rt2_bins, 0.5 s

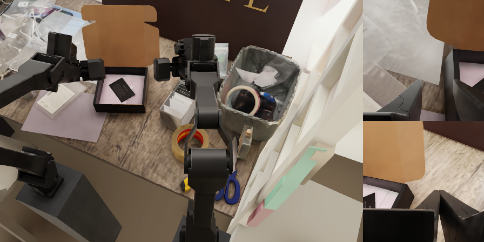R 447 16 153, 55 64 -54, 64 -74 -23, 0. L 336 292 108, 64 17 -75, 39 -91 12, 25. Camera -137 -240 882, 47 19 -86, 38 -92 0

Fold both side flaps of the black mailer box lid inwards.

0 139 138 126 129 125 129 255 135 145 137 125 112 118 179
